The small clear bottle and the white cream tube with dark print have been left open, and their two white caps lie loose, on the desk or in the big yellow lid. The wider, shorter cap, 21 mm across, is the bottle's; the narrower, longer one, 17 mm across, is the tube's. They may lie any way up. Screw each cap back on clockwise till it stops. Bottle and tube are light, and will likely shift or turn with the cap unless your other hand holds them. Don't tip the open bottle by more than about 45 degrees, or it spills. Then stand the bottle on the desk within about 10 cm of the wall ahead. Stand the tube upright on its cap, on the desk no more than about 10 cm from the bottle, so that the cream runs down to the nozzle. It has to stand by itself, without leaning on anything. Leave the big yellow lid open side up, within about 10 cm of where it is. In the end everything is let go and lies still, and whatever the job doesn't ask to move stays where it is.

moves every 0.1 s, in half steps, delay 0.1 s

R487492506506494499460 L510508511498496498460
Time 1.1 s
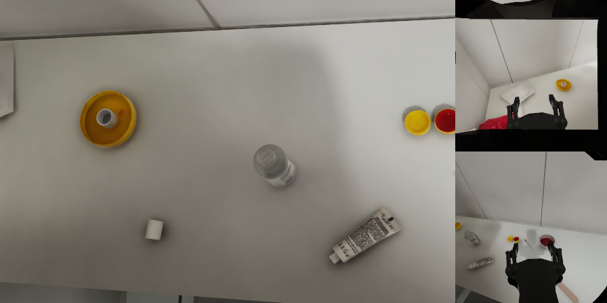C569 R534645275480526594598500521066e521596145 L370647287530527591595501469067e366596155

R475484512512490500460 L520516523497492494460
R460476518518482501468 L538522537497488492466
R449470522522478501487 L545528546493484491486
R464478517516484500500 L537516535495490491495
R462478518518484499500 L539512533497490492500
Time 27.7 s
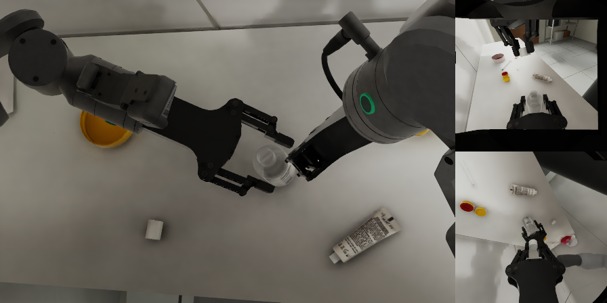C569 R479641284451587504437467430020e572579233 L468664285585534461458500409035e353612262

L500500498500500500467
L500500498500500500467
L500500500500500500467
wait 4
L500480502
L502462502
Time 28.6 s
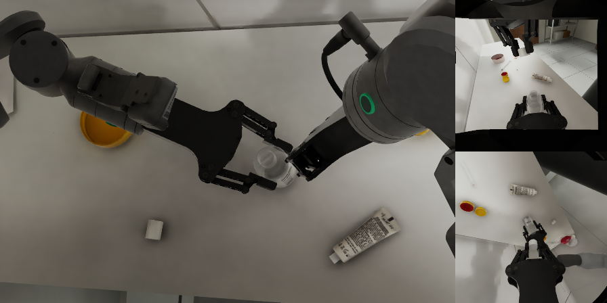C569 R479641284451587504437467430020e572579233 L468663285585535461458500409035e353612262

L502456502500500502490
L502474502
Re502480502 L508490501502496514490
Re502476502 L512502500502492530490
R504500501 L511498494505492536490
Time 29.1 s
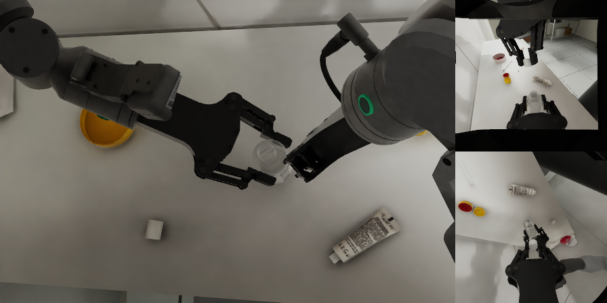C569 R479641284451587504437467430020e572577233 L470659285580548465463494407035e351608264

L509498493505492536490
R498504498 L505498491507490533490
R496508501 L505498491509488533490
R494510501 L506492489507492523490
R494512501e499482508 L509488491506498513490e511502508
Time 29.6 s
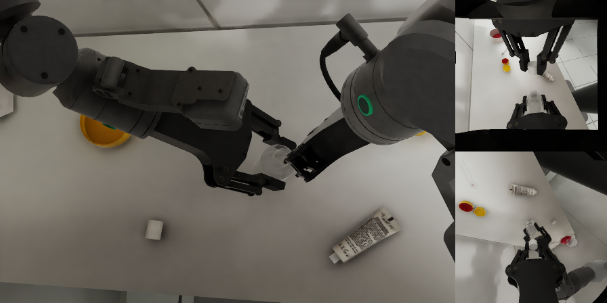C569 R478642284451587504437467430020e572576234 L470660284568569475474490404035e353604268

R494512501e499480508 L505490495506498511490
R497510505 L509486493503496510490
R496508503 L507488495503496508490
R498506502 L506490497
L504494499
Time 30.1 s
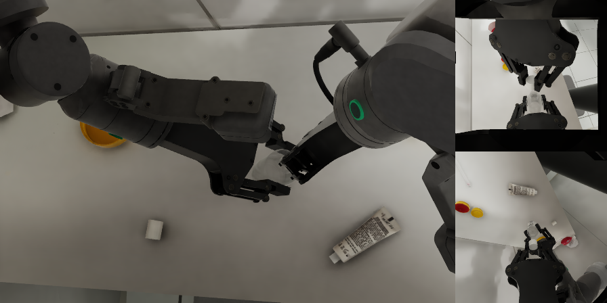C569 R477644284451587503437467430020e572575235 L471659283562575479478491403035e355604270

L502496500
L502498500
hold
hold
hold
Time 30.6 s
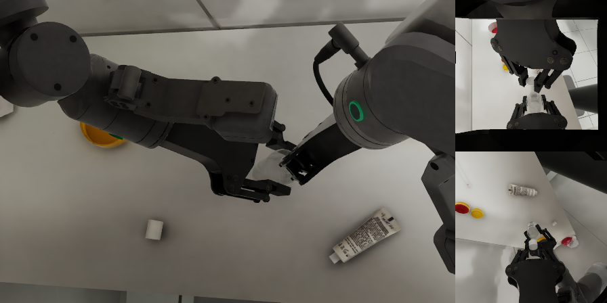C569 R477644284451587503437467430020e572575235 L471658283562575479478491403035e355604270

hold
hold
R492512499505502507490
R486522498506502513490
R490524487502502512490
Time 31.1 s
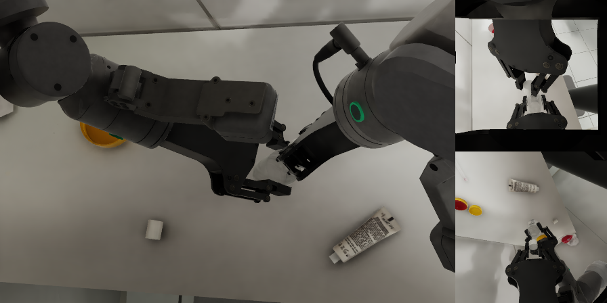C569 R475646285446584507438466429020e572576234 L471658283562575479478491403035e355604270

R493518493
R491516495
R490514497
R493514497
R494512499
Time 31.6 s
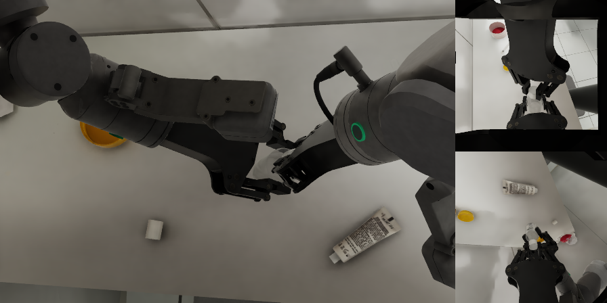C569 R473650284444583508438465430020e572577234 L471658283562575479478491403035e355604270

R494512499
R496508501486520500490
R498504500474540502490
R500502502472546502490
R500500502472548502490
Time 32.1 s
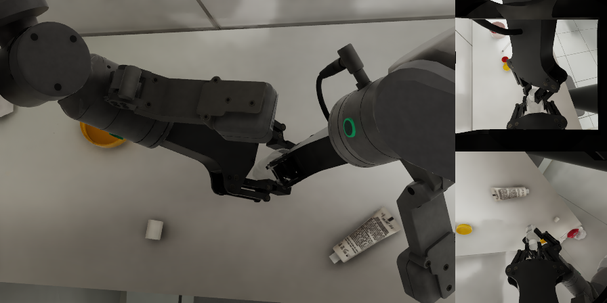C569 R473651285446584508422454457020e572578235 L471658283562575479478491403035e355604270

R500500502472548502490
R500502500472546502490
R502502500472546502490
R502500502472548502490
R502500502472546502490
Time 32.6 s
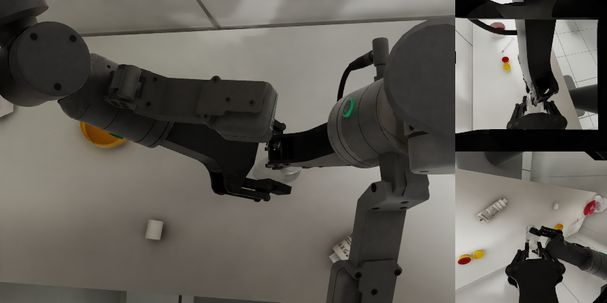C569 R473652285448585509416447508020e572579235 L471658283562575479478491403035e355604270

R502500500472546502490
R500502500472548502490
R500502502472548502490e499516496
R502500502472546502490e499518494
R502500500472548502490
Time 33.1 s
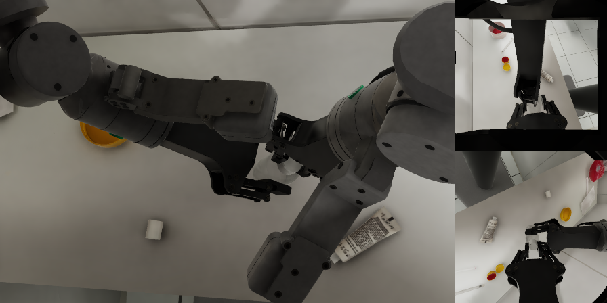C569 R473652284450586508429453552020e571580235 L471658283562575479478491403035e355604270

R500502500472548502490
R500502502472546502490
R500500500472548504490
R500500500472548504490
R500500500484526502490
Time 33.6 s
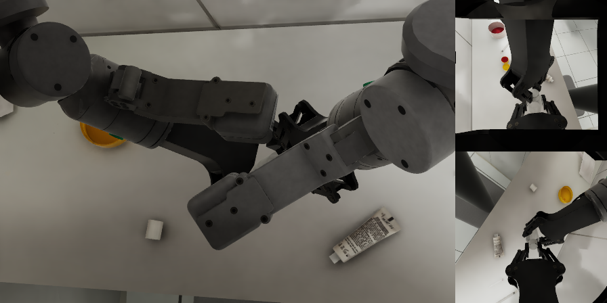C569 R474653284451587507461471588021e571582235 L471658283562575479478491403035e355604270

R498500502496506501490
hold
hold
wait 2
R498498500500500500514
R498498500500500500508
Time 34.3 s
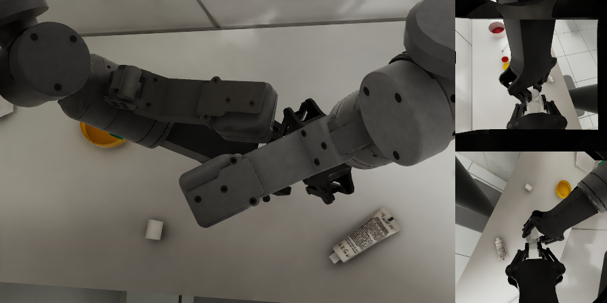C569 R474653284452587507464473589021e571582235 L471658283562575479478491403035e355604270

R498498500500500500506
hold
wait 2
R502500500516474500500
R500500500532446497500
R502500500538438496500
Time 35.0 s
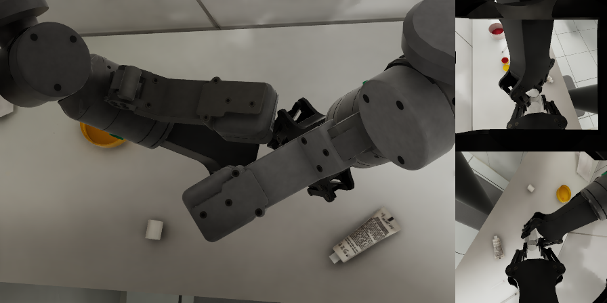C569 R473652285450586508443460571028e571582234 L471658283562575479478491403035e355604270

R500500500538438496500
R502500500538440496500
R502500500538440496500
R502500500538440496500e501510494
R500500500536438497500e499514494
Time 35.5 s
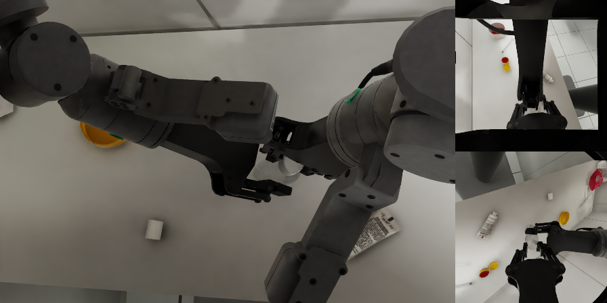C569 R473652285448585510417447517028e571581234 L471658283562575479478491403035e355604270

R500500498536440497500
R500500498536440497500
R499500494536438497500
R499500496536438497500
R499500496536438497500
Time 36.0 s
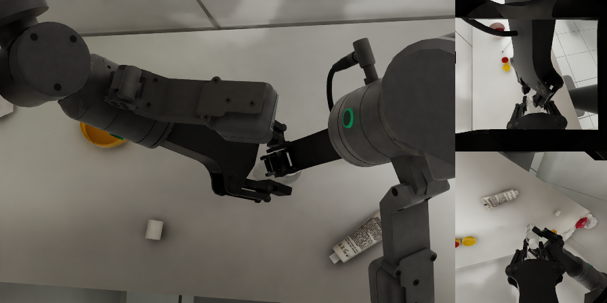C569 R472651285445583508428458445028e571582233 L471658283562575479478491403035e355604270

R497500496536440497500
R499500496520466497471
R499500494504492499471
R502502500500500500480
R502502500500500500480
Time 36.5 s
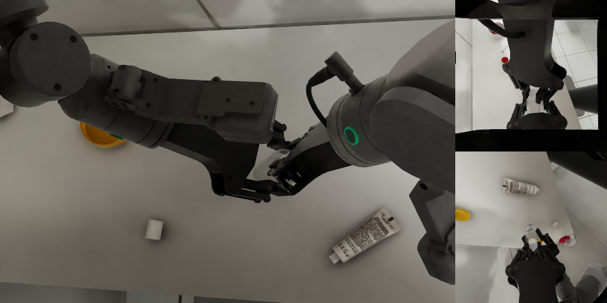C569 R472651284444583507441466427020e571583233 L471658283562575479478491403035e355604270

R502502500500500500480
R502502500488518500490
R502502500478538501490
R502502502474544502490
R502502502474544502490
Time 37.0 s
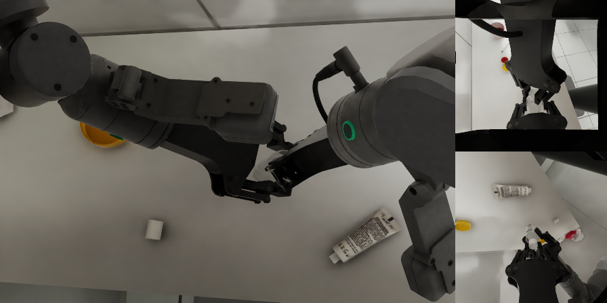C569 R472651284445583508425456451021e571583233 L471658283562575478477491403035e355604270

R502502502474542502490
R502502502474542502490
R502502500472544502490
R500502500474544502490e499512494
R500502500474542504490e499514494
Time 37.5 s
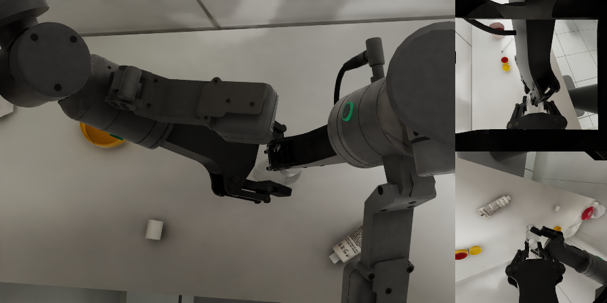C569 R473652285447585509415448492021e571583233 L471658283562575479478491403035e355604270

R500502500474542504490
R500502500472544502490
R500502500474544502490
R500502500474544504490
R500500498472544504490
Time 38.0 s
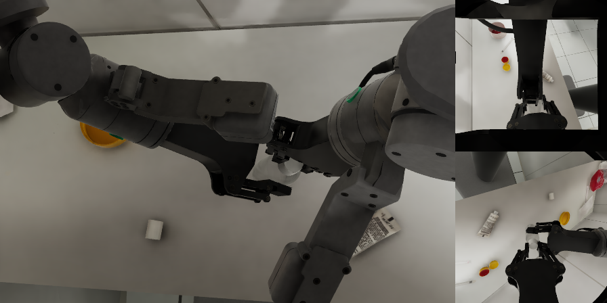C569 R473652285449585510423450539021e571585232 L471658283562575479478491403035e355604270

R500500498472542502490
R500500498474542502490
R498500498474544504490e497516496
R498502498474544504490e495518497
R498502498474544504490
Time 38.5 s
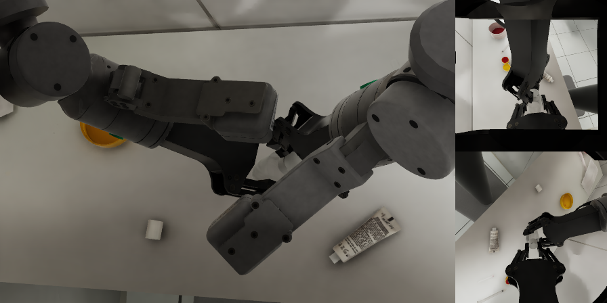C569 R474652285451587508452465580021e571587232 L471658283562575479478491403035e355604270

R498500498474542502490
R498500498484524502490
R496500499496506501490
hold
hold
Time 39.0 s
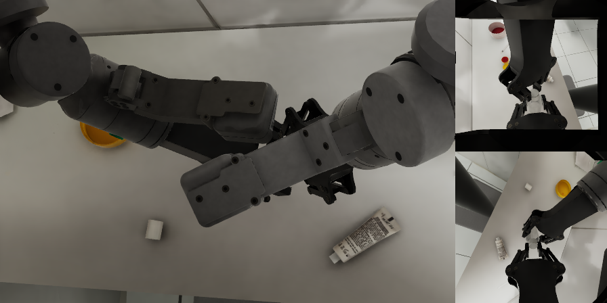C569 R474652284452587508464473589020e570588232 L471658283562575479478491403035e355604270

hold
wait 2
R498498500500500502514
R498498500500500502514
R498500500500500500512
hold
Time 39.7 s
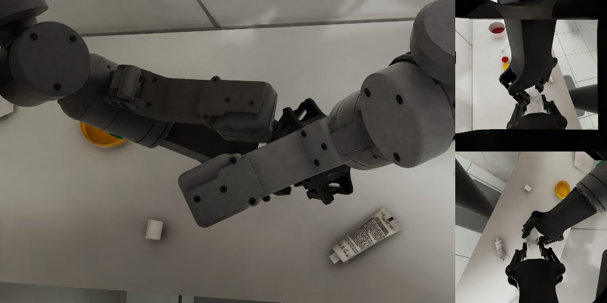C569 R473652284451587508464472589033e570588232 L471658283562575479478491403035e355604270

hold
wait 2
R516476500 L496506501
R530454498 L492512501
R526460498501498506500 L495514521503488495490
R517480493499494510500 L498512541509474491490
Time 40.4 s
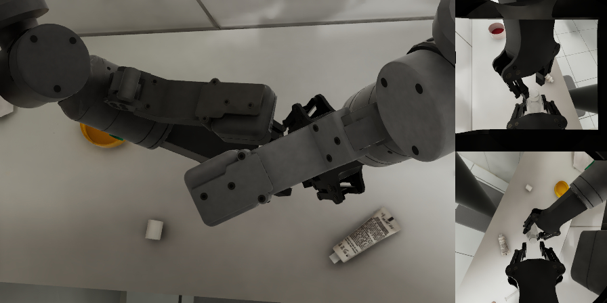C569 R477646283450586507464472589033e572586229 L471659285564574482480493402035e354606268

R511502492494494511500 L503506546510470488490
R507514493492496511500 L508502543510468488490
R507522493488494512500 L510500541510468486490
R507528493485494510500 L507502533510468486490
R507532495485494508500 L503502532510468488490
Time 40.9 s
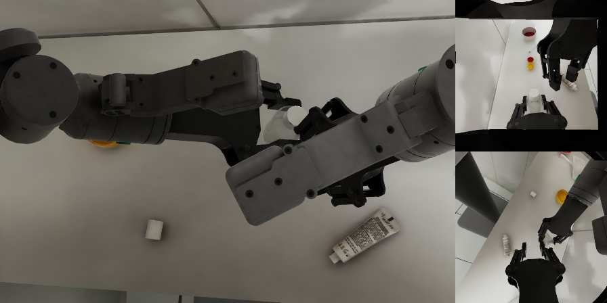C569 R479649281441581497461475588033e573585226 L473659297574567511510505401035e351613259

R507534493485492508500 L502500526508468487490
R511532492487494508500 L498498527508468487490e498542446
R513530490487496508500 L493498523508468487490e502542443
R516528487487496508500 L491496522508466485490
R520528487489496506500 L489498520506468485490
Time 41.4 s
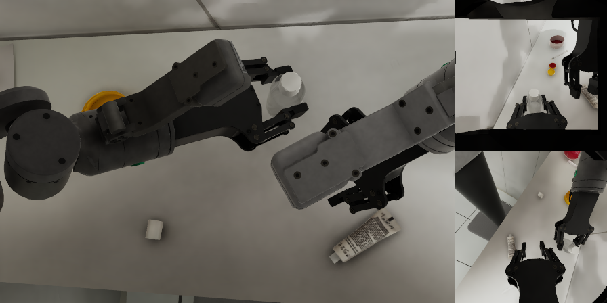C569 R482656279436575484457482588033e572588228 L472658306574555539540511409035e351622248

R524524486489496506500 L489498520504468485490
R524520486489496506500 L487496522504466485490
R528518486488496504506e499494508 L487496520504466485490
R530516483486494502506e499492510 L485496520502468486490
R536510487486492498500 L485498520502468486490
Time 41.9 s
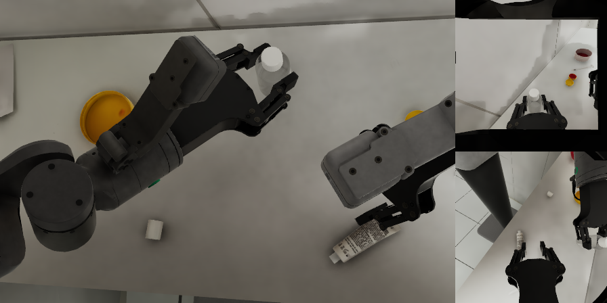C569 R489661274434570471452491587039e571589229 L468656313563542565569507428035e355630236

R534506487484490498500 L485498522502466486490
R519510489488492500500 L490518512501476490490
R505512491492496499500 L495532505499488494490
R501510490494496499500e498490516 L493538505498492498490
R499508492e498484516 L495530505500492498490e513510480
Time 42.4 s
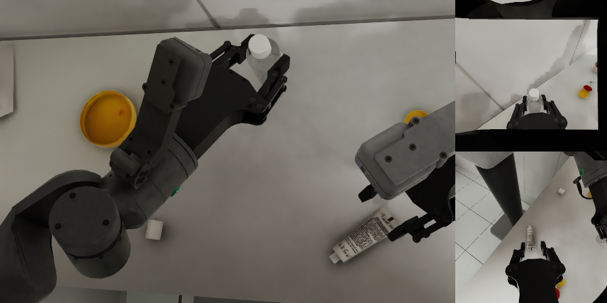C569 R493663271436567462447499585039e570589232 L466659316555537575580502440035e359634230

R502506498 L498518500e512508484
L500518498
L498514500
L498516500
Re500482512 L500514498
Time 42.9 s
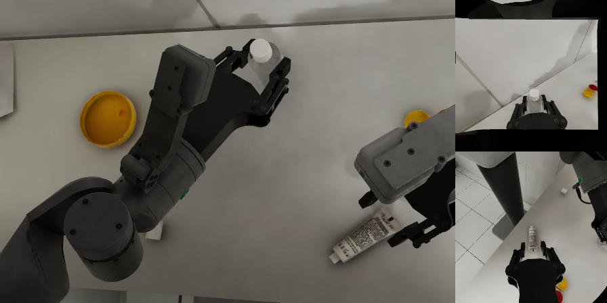C569 R493664270437567461447499585039e570587233 L466663317554536576582501442035e361635228

Re500480514 L500514498
R505498503 L502516498
L502514498
L501508496
L499508496
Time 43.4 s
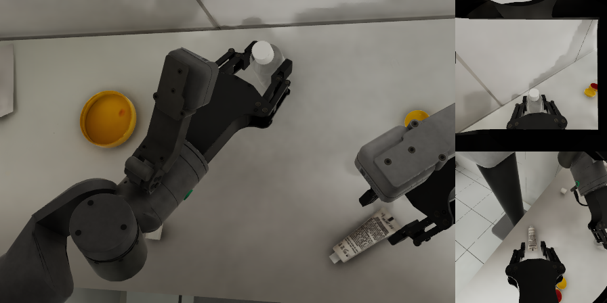C569 R493664270437567461447499585039e570585234 L466664317554536576582501442035e361635228

L499508496
L499508496
L499508496
L499508496
L499508496
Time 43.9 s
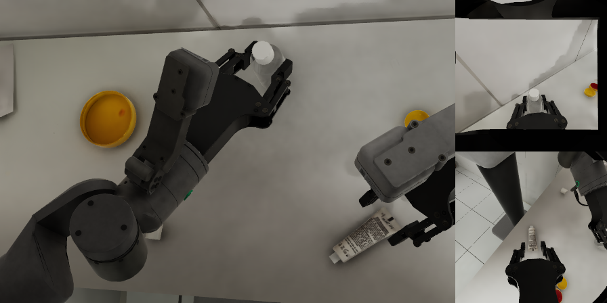C569 R493663271437567461447499585039e570585235 L466664317554536576582501442035e360635227

L500506498
L500506498
L500506498
L500506498
L500506498
L500506498
L500506498
L500506498
L500506498
L500506498
L500502498498500502528
L500500498498500502528
L485492478500500500524
L469474466504498497507
L454470464501496490500
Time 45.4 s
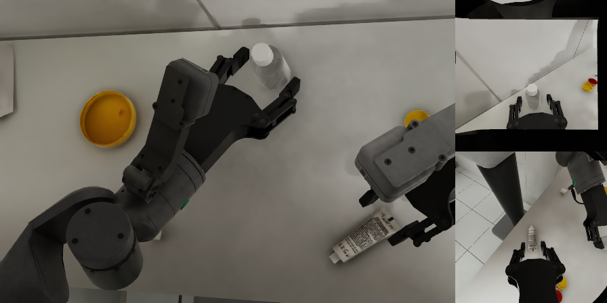C569 R493663271437567461447499585039e570585235 L462665311554537576581501442062e356632223

L449466471497492480500
L441472472502486475470
L440478466508482475470
L455490472506488483481
L466494465509490493500
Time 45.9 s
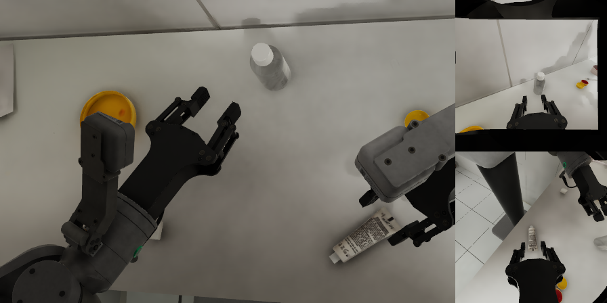C569 R493663271437567461447499585039e570585235 L449661302551526582586488450033e346626211

L465488453516488496500e490484447
L467498438514488496500e491482441
L467502438514488500500
L468504436517490504500
L473506437514490502500
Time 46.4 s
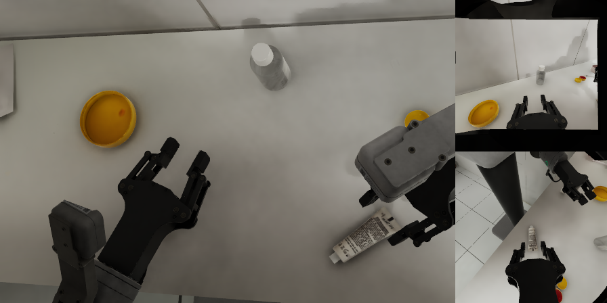C569 R493663271437567461447499585039e570585235 L442661288544515589590495456033e344622201

L471508438513490504500
L473506443513490504500
L479506453510490503500e510492460
L483504464508492501500e511494464
L478502477502492500500
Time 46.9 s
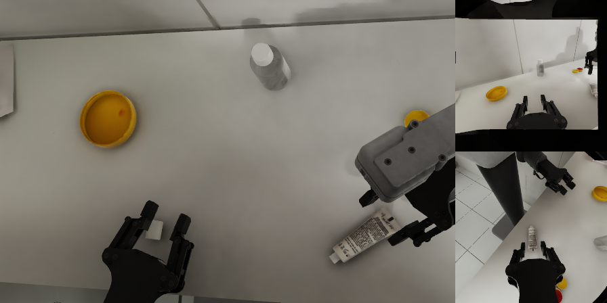C569 R493663271437567461447499585039e570585235 L436664274537508592593503462033e345619193

L476500487498492498500
L479496495499494496500
L484494498499494496500
L486496500
L486496500500496498500
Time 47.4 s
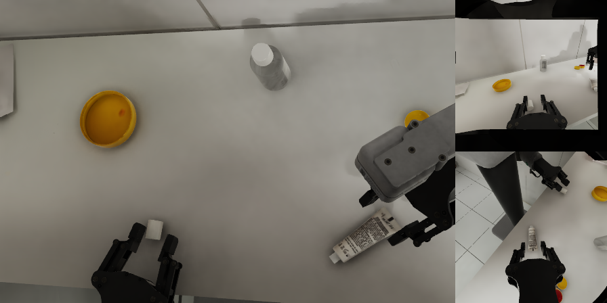C569 R493663271437567461447499585039e570585235 L432666270534510594594501466033e344617190

L486494500
L486494500502494498500
L488494502502494498500
L493494505
L497490508
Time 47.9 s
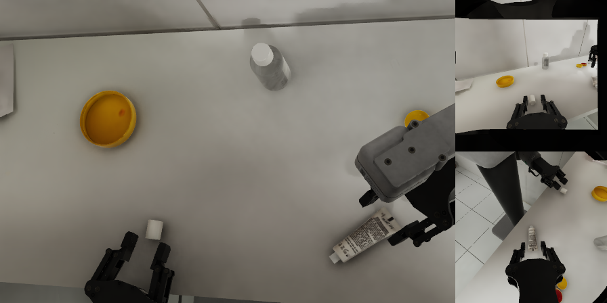C569 R493663271437567461447499585039e570585235 L430667268532512594595501468033e344616189

L497490508
L497490508
L497490508
L499490506
L501494504
L501496504
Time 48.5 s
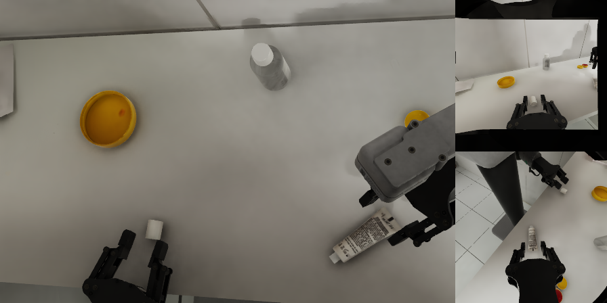C569 R493663271437567461447499585039e570585235 L429666269531511594595500469033e344617189

hold
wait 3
R484514490498498500500 L499510506498498500500
R471526480498496498500 L500520512498496500500
R466530475498494498500 L502520512
R468522476498494500500 L501516508
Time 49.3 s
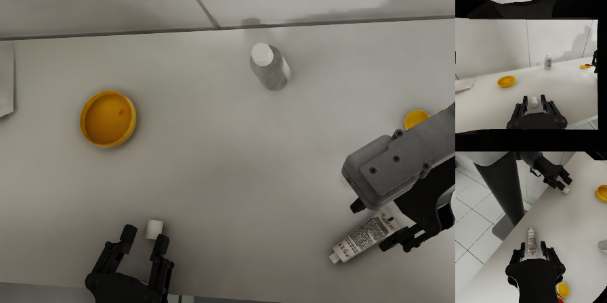C569 R488668268438567460445500584039e569586237 L429669271529511595596500471033e345618189

R475518479 L501512506
R482518485e492498517 L501510504
R486516488e495494519 L501508504
R491512493 L501508504
R493510495 L502508502
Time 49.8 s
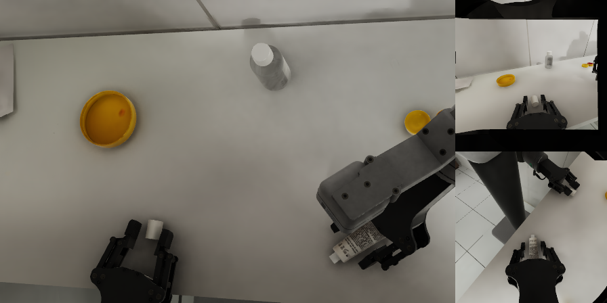C569 R485671265438567459444500583039e568587239 L429670273529511595596500471033e346619190

R493512495 L502506502
R495508495 L502504502
R495508495 L500504500
R495510495
R495510493e494494513
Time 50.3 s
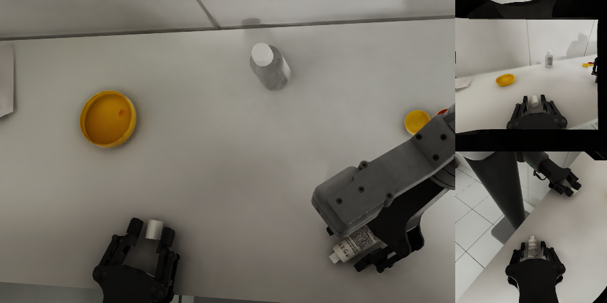C569 R483673265438567459444500583039e567587240 L429671273529511595596500471033e347620190

R497508494e496494513
R501506496
R503506495498498498460 L500500500500500500468
R503506495498498498460 L500500500500500500468
R503506495500498498474 L500500500500500500480
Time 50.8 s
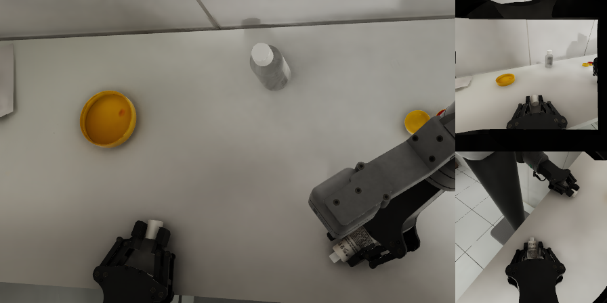C569 R483673265438567458444500583019e567587241 L429671273529511595596500471017e347620190

R501504496500498498482 L500500500500500500484
R501504496500498498482 L500500500500500500484
R501504496500500498482 L500500500500500500484
R501504496
R501504496
R501504496
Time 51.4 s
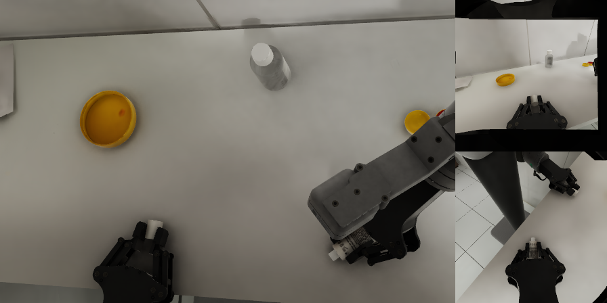C569 R483673264439567458444500583019e568586240 L430671273529511595596500471017e346620191

R501504496
R501504496
R501504496
R501504496
R501504496
R501504496
R501504496
R501504496
R501504496
R501504496
R503480504 L505480509500500498490
R504456512500498502490 L509458519497502496490
R498444531513498508490 L526458537491508483490
R498448543524498513490 L540470549486512472490
R498468527516498510490 L525478535493508483490
R500470526515500508490 L527474532496510484490
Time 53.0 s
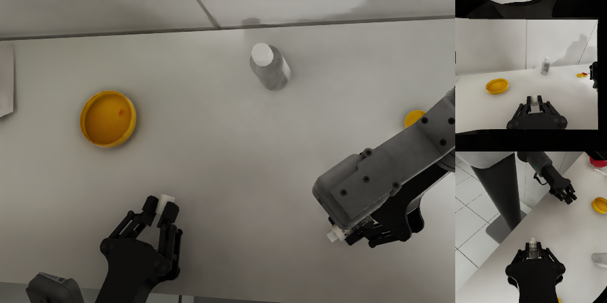C569 R484664270435568465443488581019e569582238 L436664281537514592592483465017e344620195

R499462533520498509490 L542478538491514477490
R500464530517498508490 L536474537495512481490e503510518
R498464531518498510490 L537470535495512482490
R499460536520498511490 L546468536493516479490
R501464532515500508490 L541466532495514481490
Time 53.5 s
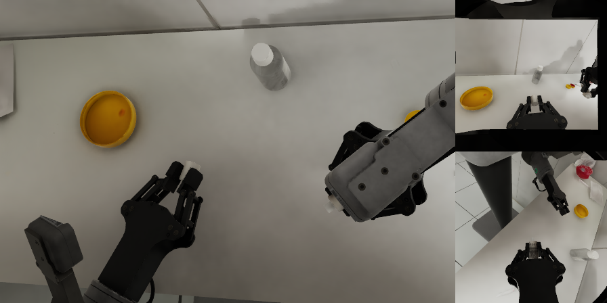C569 R484656278431568474444472578019e571580235 L447659289551513585582463456017e344623202

R499458535518500510490 L543460532495514479490
R498448543524498513490 L558452534492520473490
R501444550528498512490 L562436535494524471490
R501442550528498512490 L559434530492524473490
R499440551526498514490 L554432522492524473490
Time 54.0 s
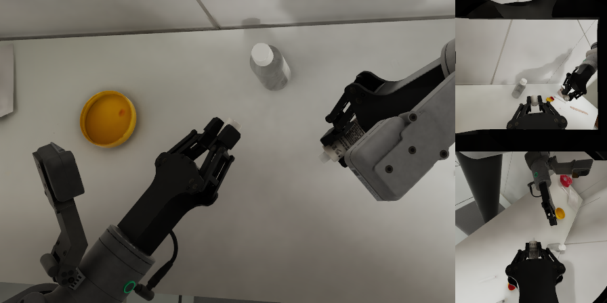C569 R484645288425565486446453570019e572577233 L460648296567507574563442448017e346625210

R500440553528500514490 L551428517490524473490e514514526
R502442554528500514490 L544428508488524475490e509508523
R502442552528498514490 L535424501486524474490
R495446547526498512490 L532432499487524480490
R487452538524498511490 L530438500487522484490
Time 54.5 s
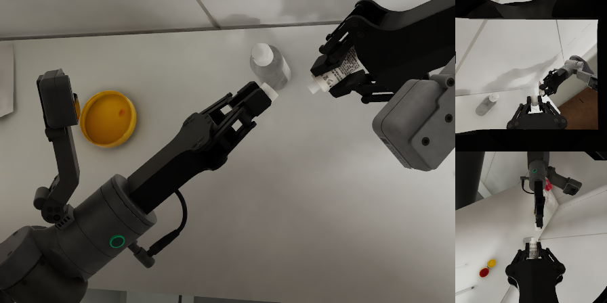C569 R484631300418557500453431555019e573576232 L471631297583499556535423446017e347628217

R491470520513498508490 L518462501493512491490
R495488505 L504484501
R498494502
R498496500
R498496500
R498496500
R498496500
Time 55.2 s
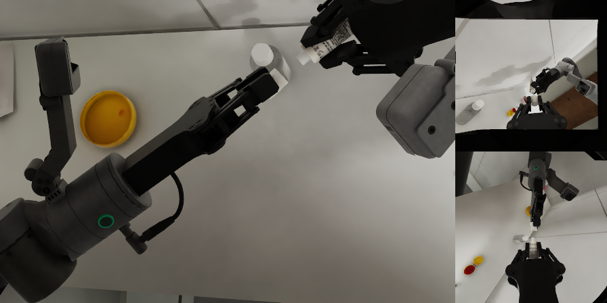C569 R483628303416554503454427551019e573576232 L474626297585497552529420447017e348628221

hold
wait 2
L509500509499506504506
L519500519495510509500
L518494524499504504500
L517492518
